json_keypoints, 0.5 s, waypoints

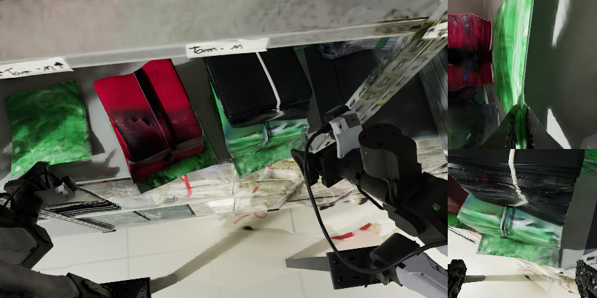R 249 -174 195, 67 37 -65, 40 -91 -11, 94. L 328 454 29, 93 -3 -36, -36 -12 -92, 10. Camera 54 33 824, 31 -4 -95, -13 -99 0
{"right": {"points": [168.7, -217.6, 273.1, 226.4, -121.8, 201.4, 271.5, -225.8, 189.4]}, "left": {"points": [216.2, 457.6, 72.3, 322.6, 452.0, 15.0, 333.4, 455.5, 42.4]}}

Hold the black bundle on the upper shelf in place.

{"right": {"points": [168.7, -217.6, 273.2, 226.3, -121.8, 201.3, 271.4, -225.8, 189.3]}, "left": {"points": [209.5, 452.0, 68.3, 318.7, 440.3, 19.1, 325.5, 441.9, 37.8]}}
